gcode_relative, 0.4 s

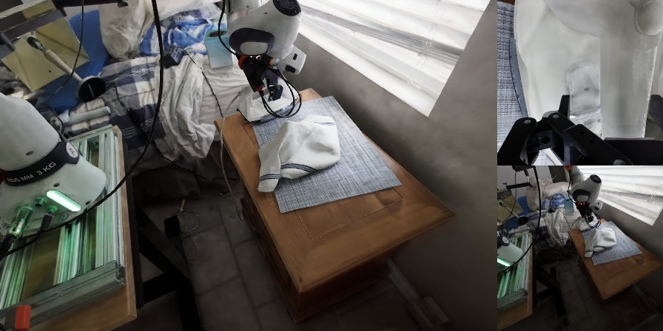R 600 228 47, -1 46 -89, 0 89 46, 80. Camera 297 -491 531, 17 64 -75, 92 -38 -12

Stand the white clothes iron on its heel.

G91 G1 X12.4 Y-13.4 Z28.1 A-5.4 B2.4 C0.5 S79.7
